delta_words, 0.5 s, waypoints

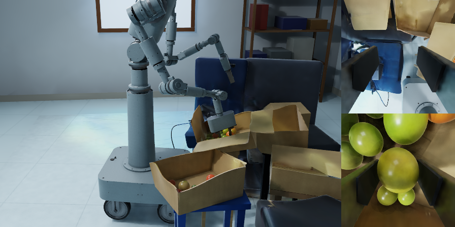R 334 877 1914, 27 96 0, 94 -27 19, 53. L 415 606 2330, 40 92 -4, -11 0 -99, 59. Base. Head -24 71. Camera 1027, 0 34 94, 100 0 0

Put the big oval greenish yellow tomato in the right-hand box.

R left 10 up 40 away 5 tipaway 0 close 2 L away 1 tipaway 0 close 2 B500500499 E501500
